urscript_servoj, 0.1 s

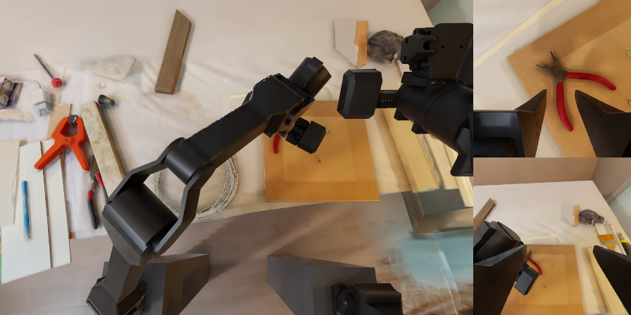R joints 0 71 74 -44 0 -1, 356 -224 277, 76 1 -65, 3 -100 1, 86. L joints -42 127 102 -45 -4 -11, 386 -99 46, 30 -18 -94, -50 -86 0, 36. Camera 106 3 626, 33 1 -95, 2 -100 0
servoj([0.0087, 1.2317, 1.2981, -0.7725, -0.0052, -0.0151]) # right
rq_move(0) # right
servoj([-0.7315, 2.2160, 1.7776, -0.7827, -0.0705, -0.1902]) # left
rq_move(147) # left

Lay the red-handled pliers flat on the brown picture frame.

servoj([-0.7315, 2.2160, 1.7782, -0.7836, -0.0705, -0.1902]) # left
rq_move(148) # left
